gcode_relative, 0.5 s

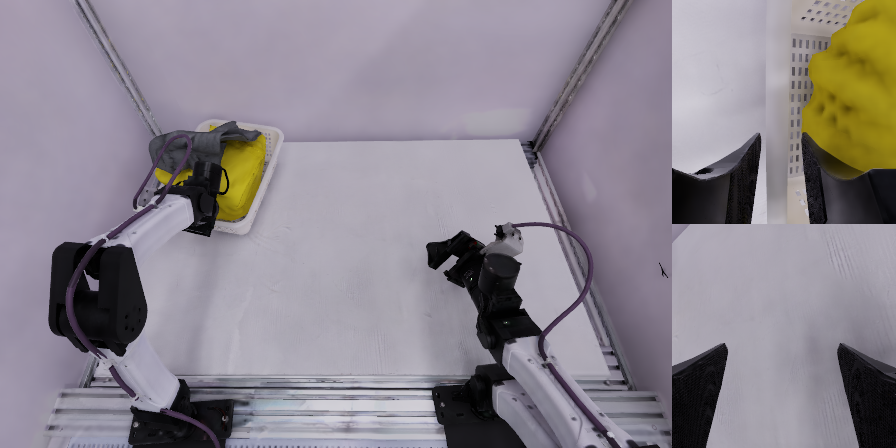R 290 -271 110, 94 3 -35, -18 -81 -56, 88. L 434 305 87, 43 53 -73, 90 -23 36, 31. Camera -90 -21 829, 55 -1 -83, -5 -100 -3

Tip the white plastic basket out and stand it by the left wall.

T2 G91 G1 X1.2 Y0.4 Z-2.9 A-0.1 B0.0 C0.3 S30.2
